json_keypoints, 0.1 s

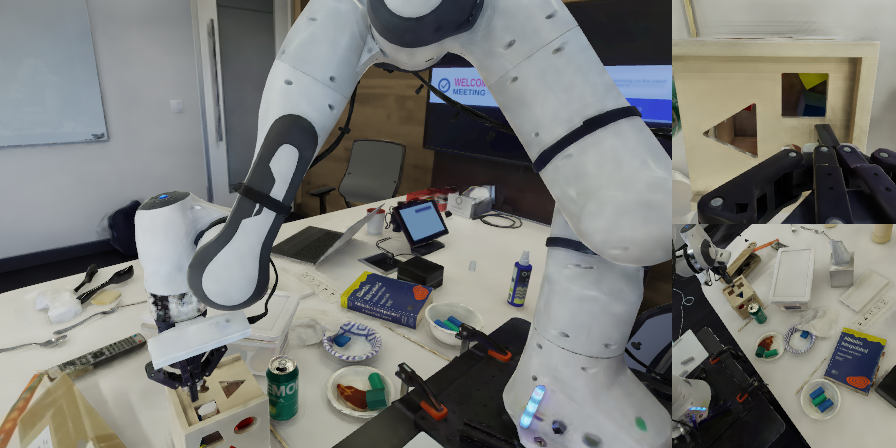R 429 376 149, -1 -2 -100, 14 99 -3, 0. Camera -111 556 653, 69 -63 -34, -67 -75 3
{"arm": {"points": [430.1, 379.0, 269.4, 427.3, 366.2, 149.7, 430.0, 386.0, 149.2]}}

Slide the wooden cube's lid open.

{"arm": {"points": [435.6, 384.7, 255.8, 433.7, 374.1, 135.9, 436.5, 393.8, 135.7]}}
